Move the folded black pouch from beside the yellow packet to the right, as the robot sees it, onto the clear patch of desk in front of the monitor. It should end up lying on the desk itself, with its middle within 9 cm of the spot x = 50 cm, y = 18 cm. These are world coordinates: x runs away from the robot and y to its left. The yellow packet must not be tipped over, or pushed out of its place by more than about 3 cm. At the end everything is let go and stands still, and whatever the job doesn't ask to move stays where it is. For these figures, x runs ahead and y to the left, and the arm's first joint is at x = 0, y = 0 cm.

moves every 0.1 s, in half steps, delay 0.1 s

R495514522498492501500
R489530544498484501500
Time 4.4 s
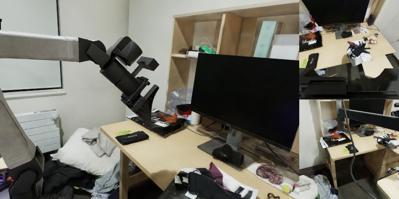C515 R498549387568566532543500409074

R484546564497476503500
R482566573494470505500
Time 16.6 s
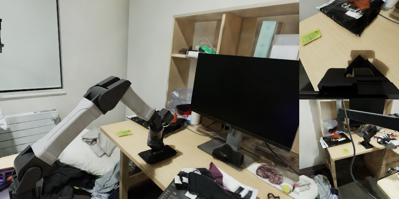C515 R513619455505575566599502490000

R529426497507502489500
R529428497508502488500
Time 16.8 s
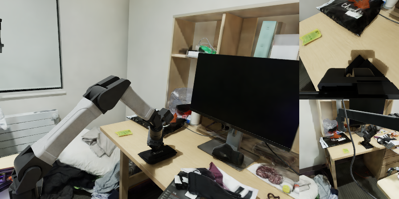C515 R513619455505575566599502490000

R530428499508502488500
R531428501508502488500
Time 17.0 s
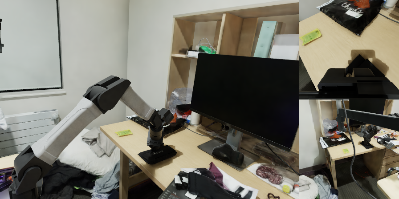C515 R513619455505575566599502490000

R530432502508502488500
R523446507507500489500
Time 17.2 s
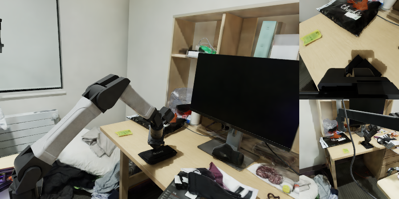C515 R515615454507574567599500489000

R513466510504500492500
R503488510
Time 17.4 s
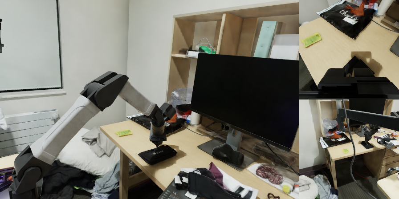C515 R517610454510572568599497489000

R499502506
R497504505
